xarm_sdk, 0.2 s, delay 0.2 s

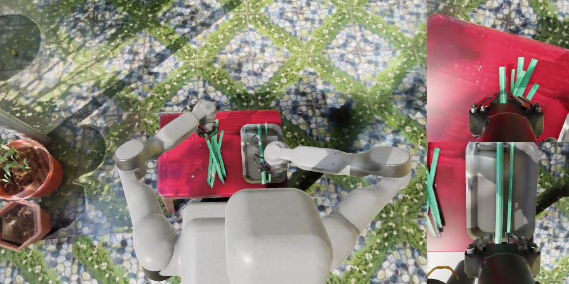R 320 -171 88, -1 0 -100, 4 -100 0, 28. L 506 97 31, -1 1 -100, 30 -95 -1, 13. Camera 47 56 1433, 29 0 -96, -2 -100 -1
right.set_servo_cartesian([320.0, -170.6, 87.9, 180.0, 0.4, 2.6])
right.set_gripper_position(275)
left.set_servo_cartesian([505.8, 97.2, 30.7, -179.4, 0.6, 17.6])
left.set_gripper_position(124)

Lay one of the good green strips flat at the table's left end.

right.set_servo_cartesian([320.1, -170.6, 88.0, 180.0, 0.4, 2.6])
right.set_gripper_position(273)
left.set_servo_cartesian([510.8, 96.3, 55.9, -179.7, 0.2, 17.7])
left.set_gripper_position(55)
